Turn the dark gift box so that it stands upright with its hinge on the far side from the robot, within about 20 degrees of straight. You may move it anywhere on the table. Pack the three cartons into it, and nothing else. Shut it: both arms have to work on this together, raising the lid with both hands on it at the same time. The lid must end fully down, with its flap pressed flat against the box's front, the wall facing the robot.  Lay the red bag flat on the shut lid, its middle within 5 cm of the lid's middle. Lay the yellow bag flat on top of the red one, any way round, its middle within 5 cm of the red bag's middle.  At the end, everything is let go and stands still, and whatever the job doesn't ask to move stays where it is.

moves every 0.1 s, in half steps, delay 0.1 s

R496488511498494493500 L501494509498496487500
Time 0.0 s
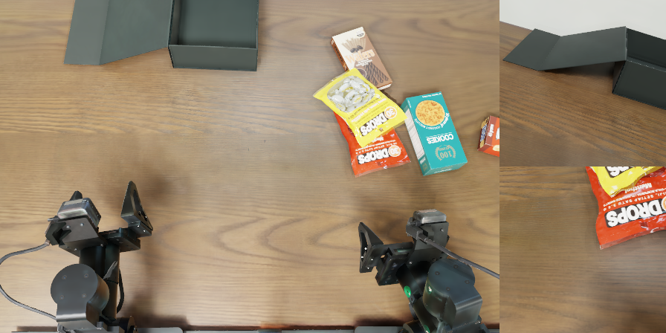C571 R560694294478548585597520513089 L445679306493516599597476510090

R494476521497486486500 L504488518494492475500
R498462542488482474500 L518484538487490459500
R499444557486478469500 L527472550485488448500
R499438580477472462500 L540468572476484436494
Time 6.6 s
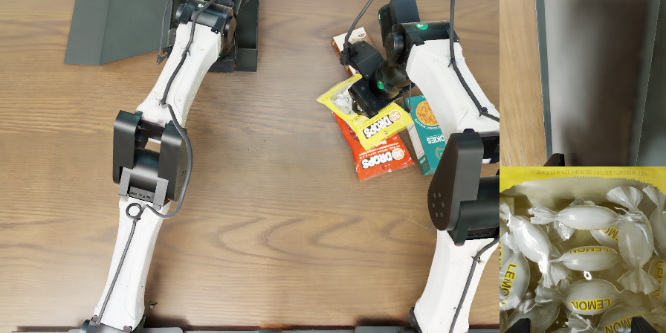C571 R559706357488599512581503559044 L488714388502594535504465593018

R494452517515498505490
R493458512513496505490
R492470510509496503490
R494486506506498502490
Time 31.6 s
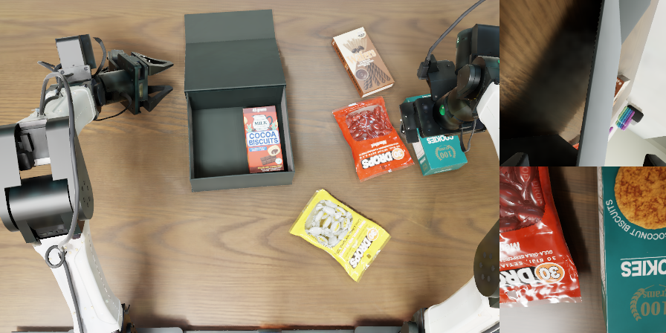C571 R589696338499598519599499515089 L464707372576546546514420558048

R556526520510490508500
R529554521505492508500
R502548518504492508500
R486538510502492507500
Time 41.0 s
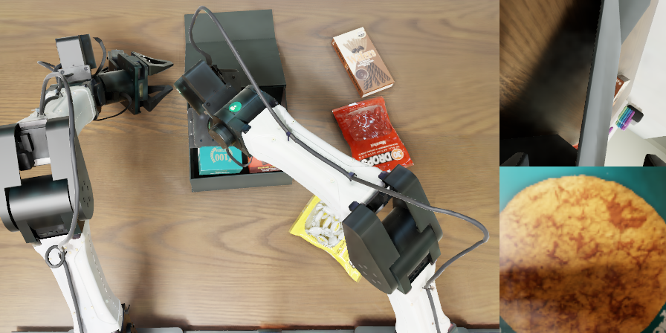C571 R487704340483592534598515510070 L464707372576546546514420558048

R502580501478500496490
R497566508481500500490
R499548508485500499490
R499540508489500500490
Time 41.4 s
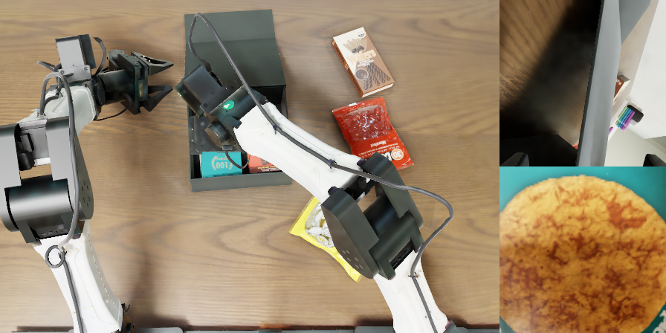C571 R488714339485596525599514508070 L464707372576546546514420558048

R501530504492500499490
R501524503
R501520503
R503522503
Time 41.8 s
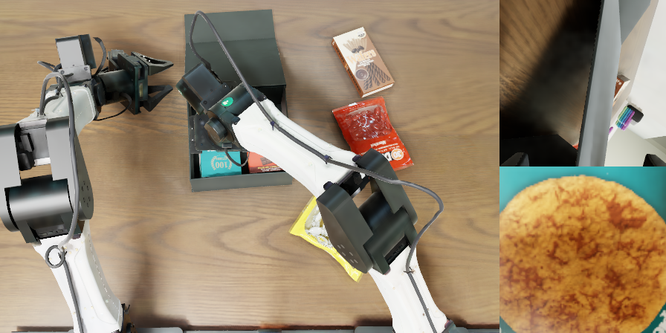C571 R487715340484596523599514508070 L464707372576546546514420558048

R503522503
R503522503
R504520499
R504512499
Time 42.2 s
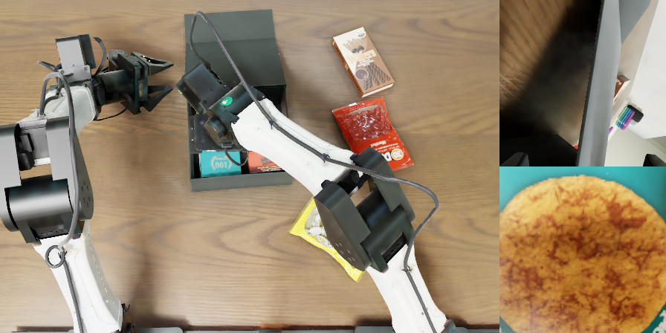C571 R487717340485596522599514508070 L464707372576546546514420558048

R502504501
R502504501
R502504501
R502504501
R502504501
R503504499
R503504499
R501504498
R501504498
R501504498
R501504498500500500514
R501504498500500500514
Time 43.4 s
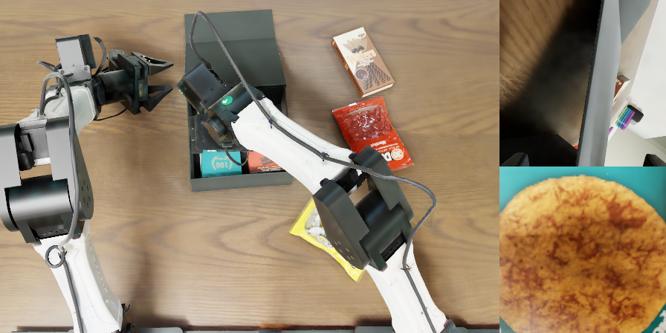C571 R487717340485596522599514508071 L464707372576546546514420558048

R501504498500500500512
hold
hold
hold
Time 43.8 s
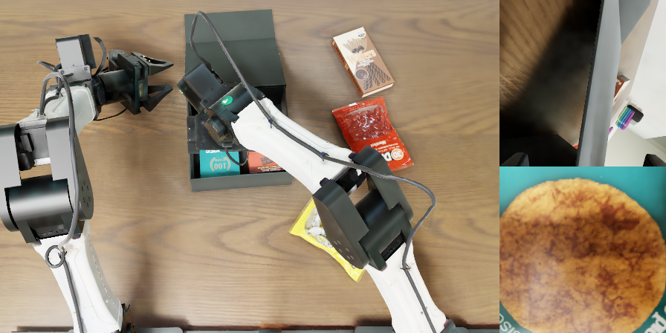C571 R487717340484596522599514508082 L464707372576546546514420558048

R503486503501502496500
R505470508
R502432513510500491500
R494398521520500486500
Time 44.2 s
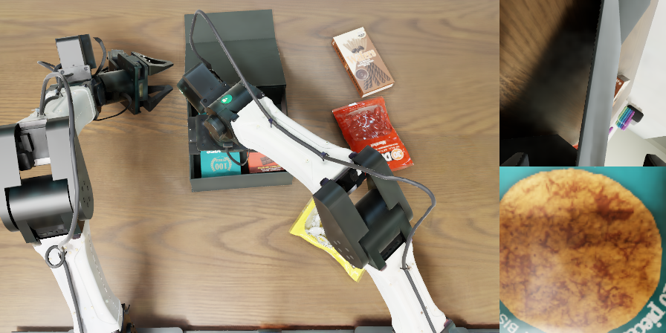C571 R489715339487597520599512508082 L464707372576546546514420558048

R499374527527496484500
R503366527531490484500
R533398531526486486500
R564424540521484488500
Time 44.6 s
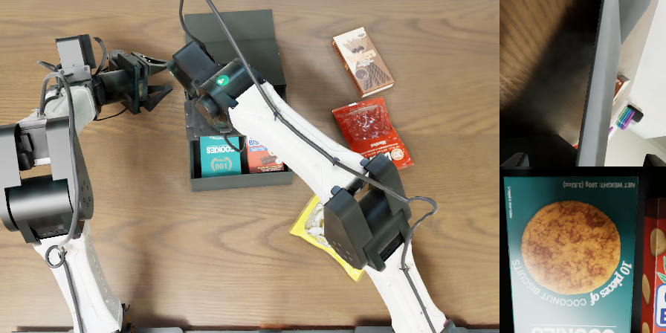C571 R490700343494596527599503511082 L464707372576546546514420558048

R597444550515482495507
R624448562511482500507
R638454567509480503500
R633460563507474505500
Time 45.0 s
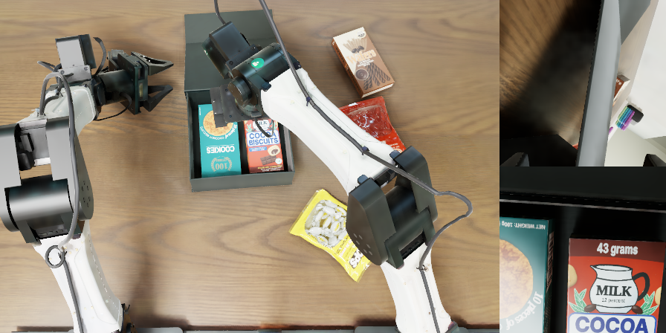C571 R509699353496595529599500516089 L464707372576546546514420558048

R624474562505472504500
R619486566503470503500
R619482566505470504500
R618480568505470504500
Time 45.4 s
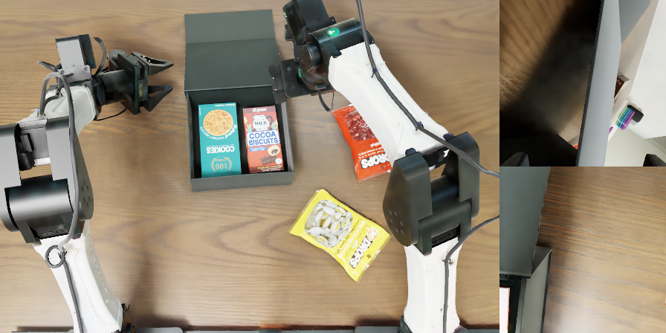C571 R534700364493596528597500523089 L464707372576546546514420558048

R618482572506472502500
R619492571504474501500
R607502564504478501500
R593508561503482503500
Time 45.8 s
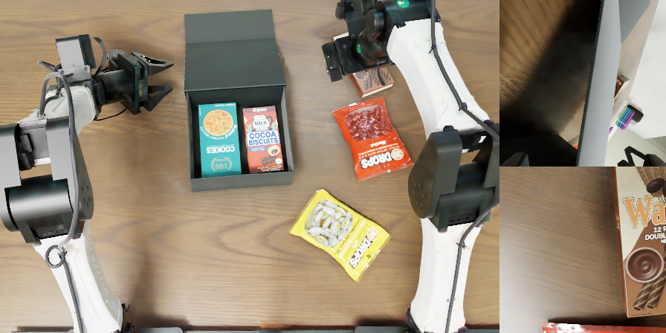C571 R558700376491595528595500530089 L464707372576546546514420558048

R556526552503486503500
R526544552506488502500
R501542532504490501500
R484530522503490503500
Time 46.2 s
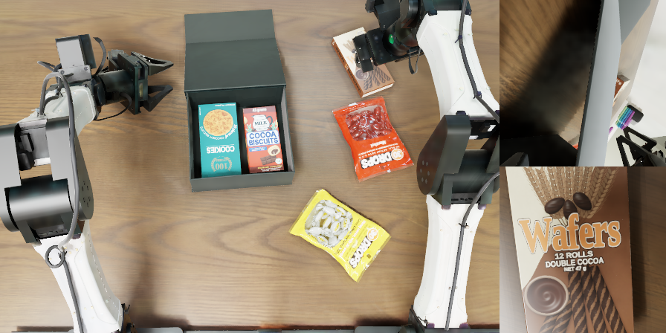C571 R568709383490596527595500532089 L464707372576546546514420558048

R483504513505494504500
R484490514506496502500
R485488507505496504500
R485488505
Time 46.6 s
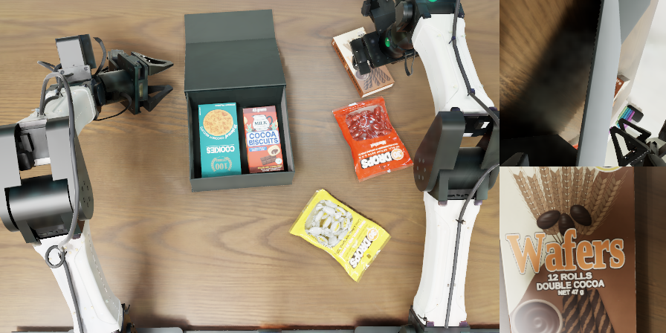C571 R568711384490596528594500534089 L464707372576546546514420558048

R485488505
R486488503
R488488504
R488490504
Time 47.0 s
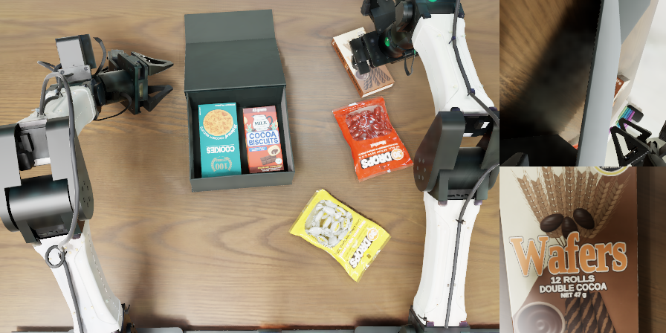C571 R567711384489595528594501534089 L464707372576546546514420558048

R490490503
R494490504
R499490504
R501492503
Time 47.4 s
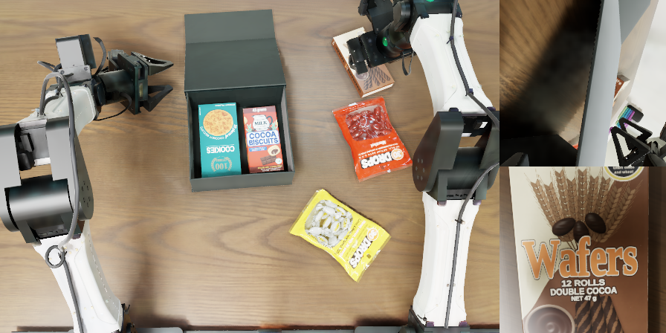C571 R566710385488595529594501535089 L464707372576546546514420558048

R502496501
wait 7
R498520499498498499500
R496544499494498498500
R494560504496496499500
R492574510
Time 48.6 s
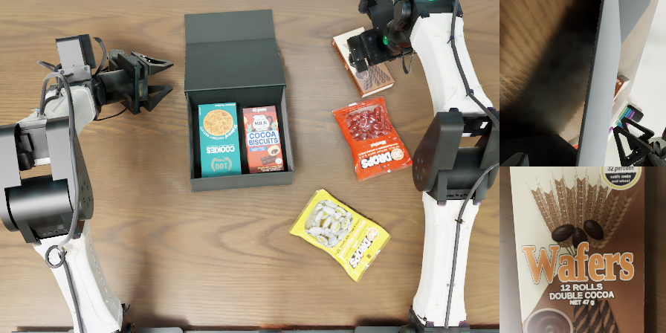C571 R566710386488594531593500536089 L464707372576546546514420558048

R492576510494498500500
R492572510494498500500
R493556512
R494544511
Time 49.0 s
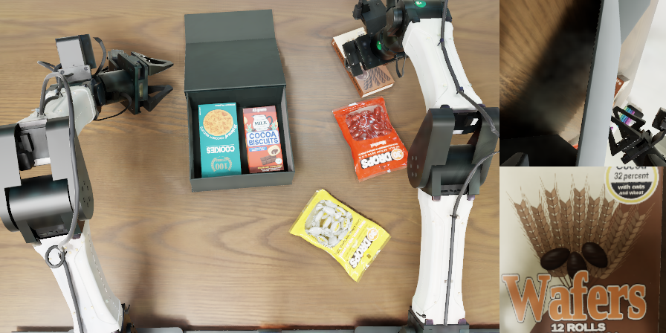C571 R565719388488595530593501537089 L464707372576546546514420558048

R494534506
R493532502
R494530500
R496528499
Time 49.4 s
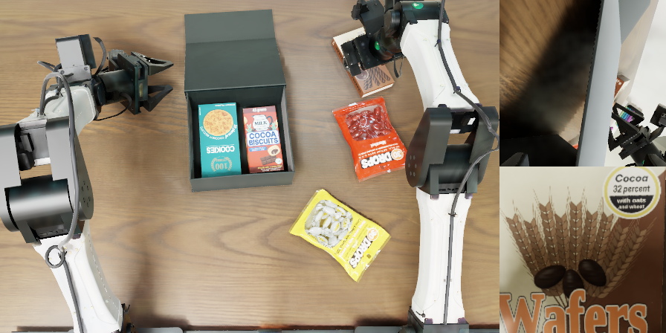C571 R565719389487594530593500537089 L464707372576546546514420558048

R496528499
R496528499
R497526497
R497518497
R498506499498500499460
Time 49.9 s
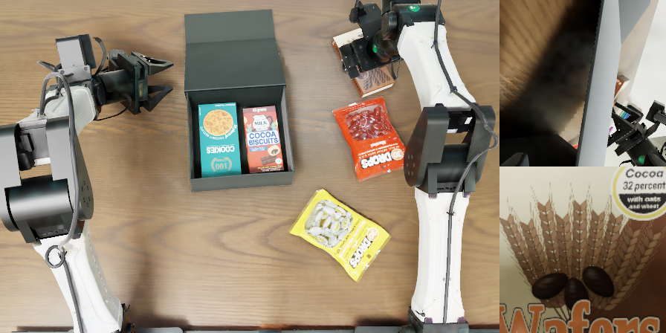C571 R564723389487595529593501537089 L464707372576546546514420558048

R500500500500500500460
R500500500500500500460
R501500498498500499460
R501500498498500499460
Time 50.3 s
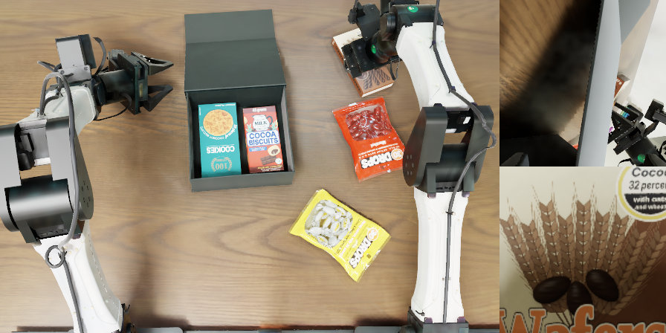C571 R564723389487595529593501537073 L464707372576546546514420558048

R498490499
R496480499
R492452497
R490428498
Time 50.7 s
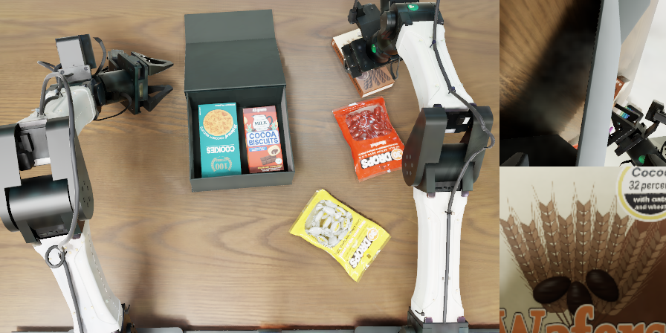C571 R564721388487596527593502538073 L464707372576546546514420558048

R484412496
R481406495507502498490
R484428492506504500490
R490434498509504499490
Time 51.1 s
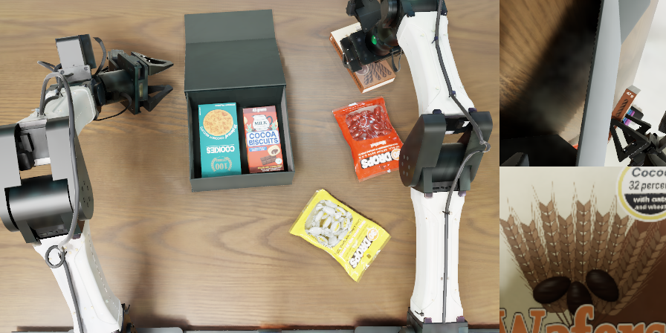C571 R560713386487596524592503539073 L464707372576546546514420558048

R499438502509506499490
R505438504509506499490
R506436506511506500490
R507440511513506498490
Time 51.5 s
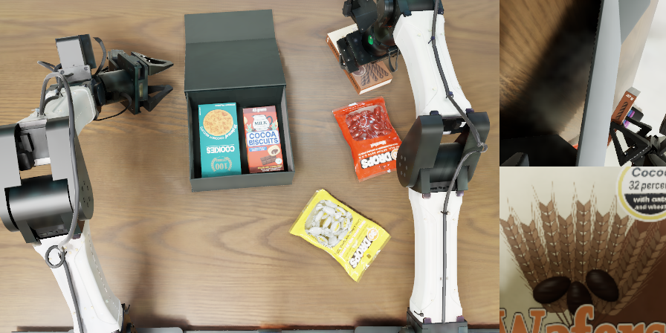C571 R559712385487596524592503539073 L464707372576546546514420558048

R506448506511506500490
R506448506511506500490
R505454504509504499490
R506468502507502498490
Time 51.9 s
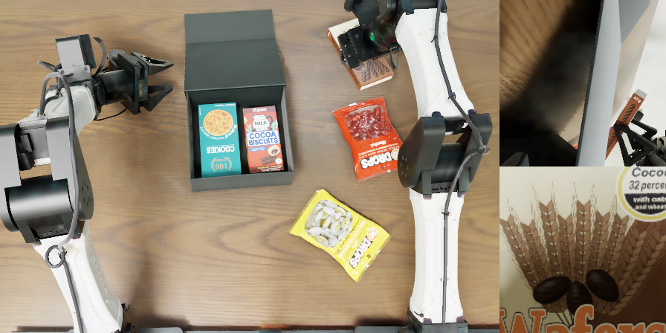C571 R559707386487595527592502538073 L464707372576546546514420558048

R504488499
R505504498
R503512497
R503510499
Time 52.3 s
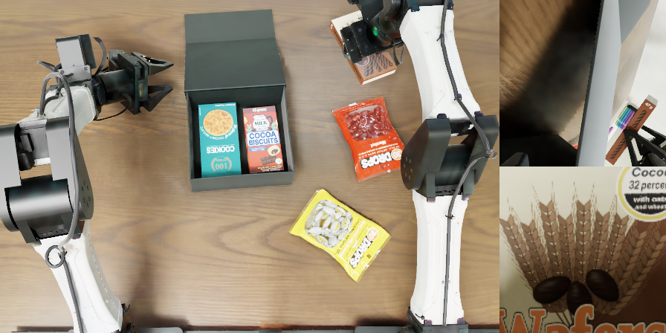C571 R560704386487595530593501538073 L464707372576546546514420558048

R503510499
R502506501
R502506501
R502506501
R500506500
R500506500
R500506500
R493498491498506499490
R483490483498510499490
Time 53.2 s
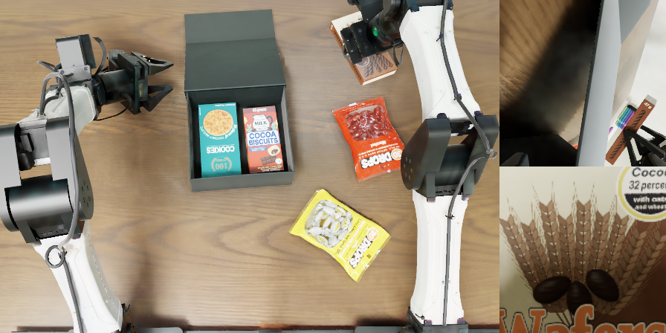C571 R560705386488595529593501537073 L464707372576546546514420558048

R462468469500514500490
R439430463506516500490
R409400450515518501490
R392392440518522502490
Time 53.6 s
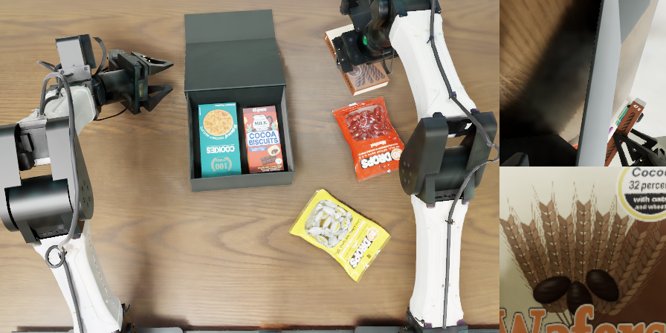C571 R553703380491596527595500531073 L464707372576546546514420558048

R380416425518524502490
R379444418516526504490
R381472412512528502490
R382484413510530502490
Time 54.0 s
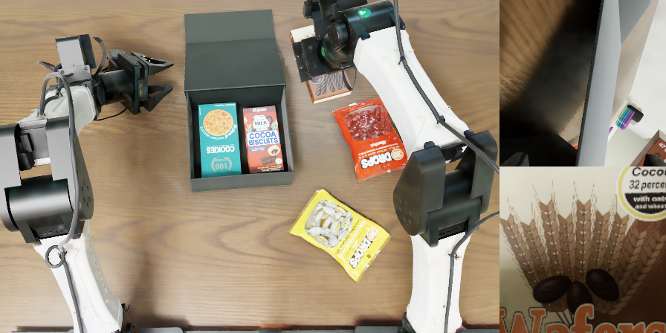C571 R530694367491593536597499525073 L464707372576546546514420558048

R384486416512532502490
R385482418516532504490
R385484425516528504490
R385488429515526501490
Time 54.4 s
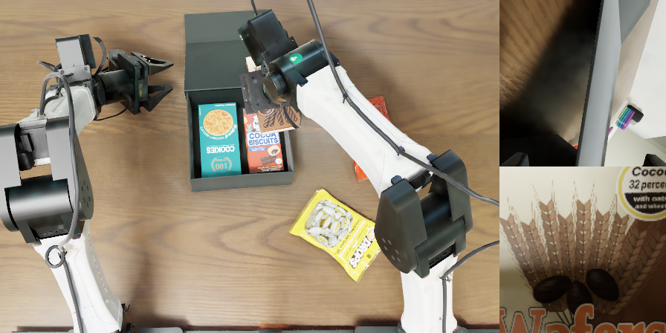C571 R508695352495591540599498516073 L464707372576546546514420558048

R401494439513520500490
R416502451511516500490
R449538471507514498490
R478576479502512494490
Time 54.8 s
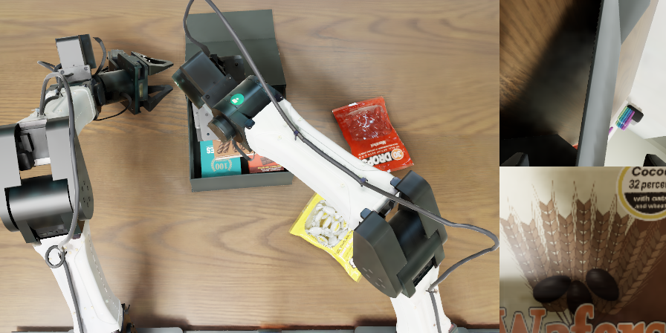C571 R491693341494589545599500512073 L464707372576546546514420558048

R500590487499510491490
R512592485495508490490
R506582483494504494490
R497574478491500497490
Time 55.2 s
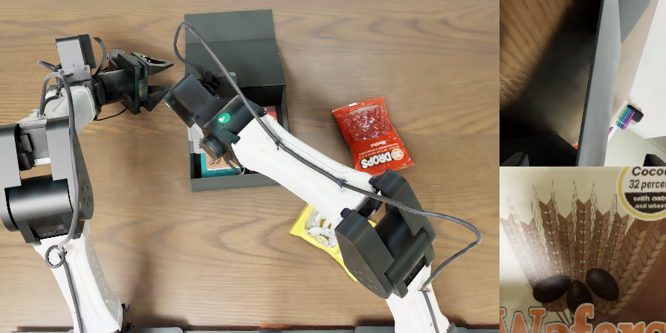C571 R491704340496589545600500509073 L464707372576546546514420558049

R498564487482500498490
R496558499471500498490
R496540505473502499490
R489514513482502502490
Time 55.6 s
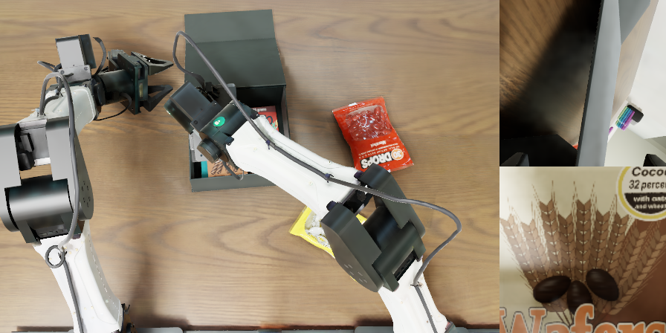C571 R491711338498593535600498509073 L464707372576546546514420558049

R492508510490502503490
R492510505493500502490
R495514502
R497516501
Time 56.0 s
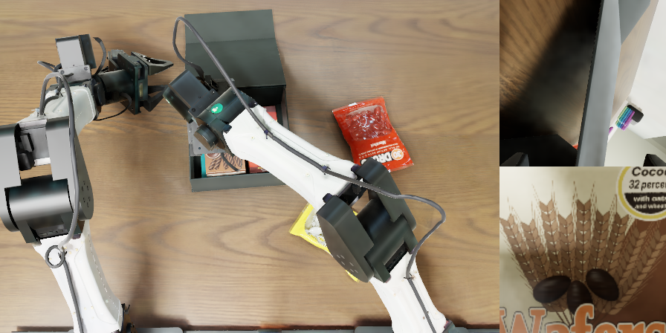C571 R490710339497594533600500509073 L464707372576546546514420558049

R499516502
R499516502
R499514502
R499506502
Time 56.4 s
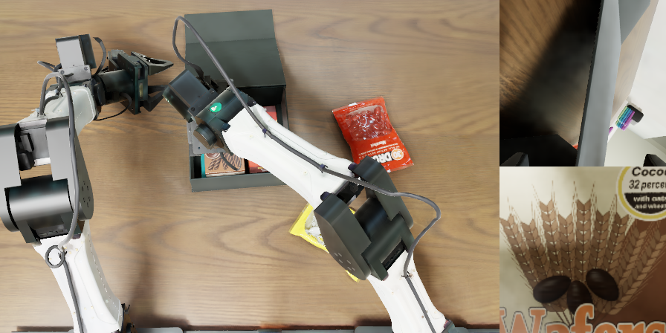C571 R490711339498595531600500509073 L464707372576546546514420558049

hold
hold
hold
hold
R501502498500500500517
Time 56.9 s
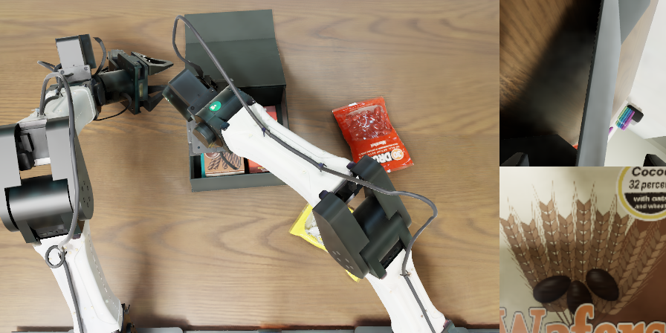C571 R490711340497595531600500509073 L464707372576546546514420558049

R501502498500500500517
R503502499500500500515
hold
hold
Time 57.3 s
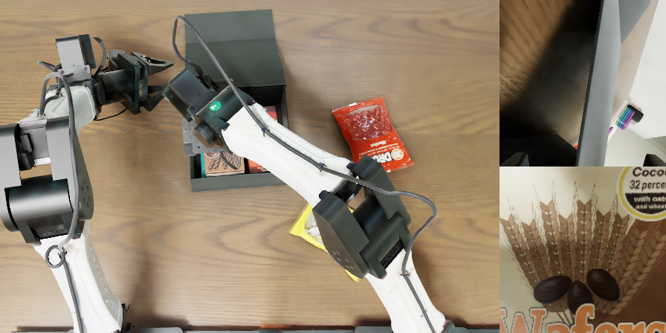C571 R490711340498595531600500509089 L464707372576546546514420558049

hold
R501488503501502498500
R502474507
R490422509510500502500
R477374511521500507500
R490382509515504518500
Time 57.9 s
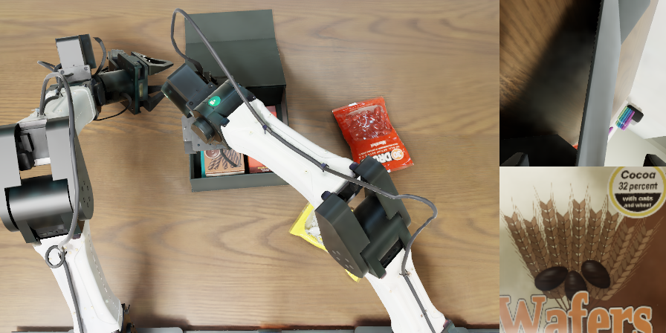C571 R490706340499595531600499508089 L464707372576546546514420558049

R505396508509508529500
R529412513495518545500
R553430519480524555500
R582444532472534566493
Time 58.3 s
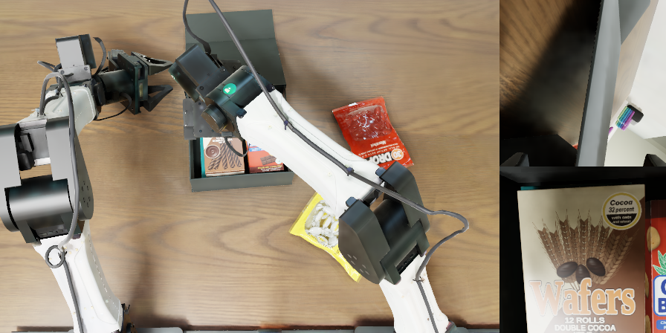C571 R494695343485594530599515501089 L464707372576546546514420558049

R591452537468536578493
R592452533469538587492
R588448534471538592495
R582468532469536591492
